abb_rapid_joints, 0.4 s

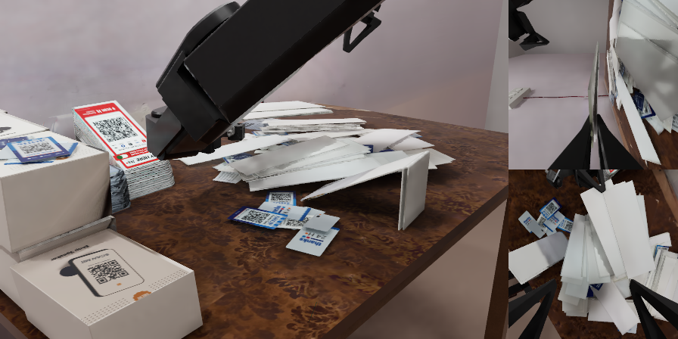R joints -76 39 89 -105 -77 -2 62, 430 -79 263, 17 36 -92, 91 -42 0, 99. L joints 46 -23 -71 35 -27 32 66, 539 106 133, 17 -98 -3, 0 3 -100, 6. Camera -189 734 358, 68 -65 -33, -69 -72 -1
T_ROB_R: MoveAbsJ [-75.9,38.8,88.7,-105.3,-77.2,-1.8,62.0], vmax, fine, tool0;
T_ROB_R: g_MoveTo 98.6;
T_ROB_L: MoveAbsJ [45.7,-22.8,-71.2,35.2,-26.7,32.3,65.7], vmax, fine, tool0;
T_ROB_L: g_MoveTo 6.4;

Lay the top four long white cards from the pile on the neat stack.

T_ROB_R: g_MoveTo 100.0;
T_ROB_L: MoveAbsJ [45.6,-23.0,-71.0,35.8,-26.4,32.6,65.7], vmax, fine, tool0;
T_ROB_L: g_MoveTo 0.0;
